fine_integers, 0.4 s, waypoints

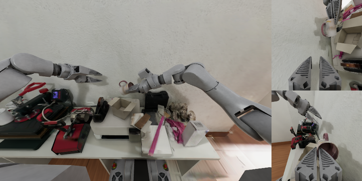R 377 92 381, 30 82 -50, 95 -29 10, 6. L 443 300 453, 75 -44 -50, -58 -6 -82, 36. Base. Camera -115 25 703, 84 2 -54, 1 -100 -1
37697,9179,38116,-18358,-14477,-11554,603,44345,29954,45306,-15728,18873,-13354,3566,0,0,0

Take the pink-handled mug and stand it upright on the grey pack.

35841,1613,36455,-20316,-18752,-7669,0,32528,38591,43239,-16620,15621,-11528,3694,0,0,9
